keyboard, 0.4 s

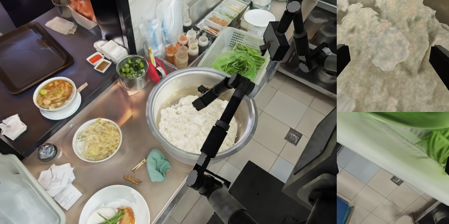R 454 877 835, -3 100 1, -6 -1 100, 82. L 139 926 635, -27 91 32, 75 -1 66, 60. Camera 1043, 0 85 53, 100 0 0

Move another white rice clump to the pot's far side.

L> a6 f22 w3
